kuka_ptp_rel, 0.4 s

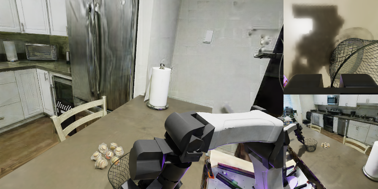R joints 43 120 122 -84 13 -33, 327 223 99, 25 -7 -96, 94 -23 26, 3. Camera 254 533 499, 43 -83 -35, -88 -48 7

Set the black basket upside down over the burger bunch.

PTP_REL {A1 -3.06, A2 -3.72, A3 3.00, A4 1.48, A5 -1.96, A6 10.01}
GRIP(0.0)
